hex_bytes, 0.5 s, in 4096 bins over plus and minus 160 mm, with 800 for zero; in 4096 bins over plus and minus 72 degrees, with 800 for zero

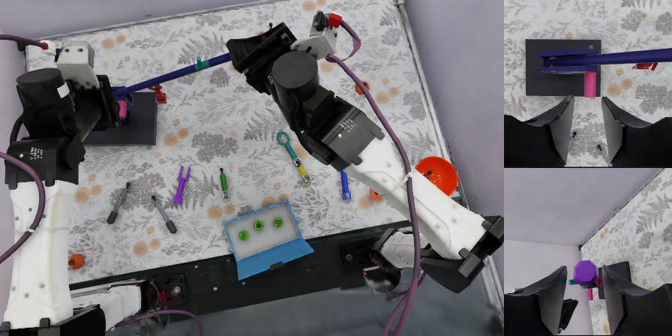R -19 531 313, -37 28 89, 51 86 -5, 39. L -301 637 252, -3 68 74, 100 1 3, 31. Camera 883, 0 98 18, 100 0 0

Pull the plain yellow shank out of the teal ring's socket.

6A9A8F5FE7626656A99008038038097FE7FE802A85
